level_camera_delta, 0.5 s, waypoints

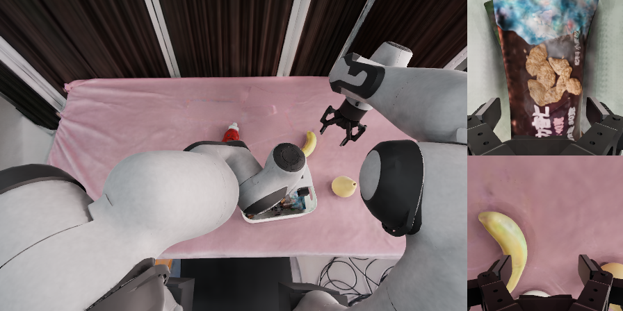R 336 780 404, -23 93 -30, 80 0 -60, 68. L 108 801 201, 0 100 0, 14 0 -99, 85. Camera 874, -1 92 39, 100 1 0

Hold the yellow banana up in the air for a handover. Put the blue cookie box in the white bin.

R458499516500500499501 L469410495499500500500
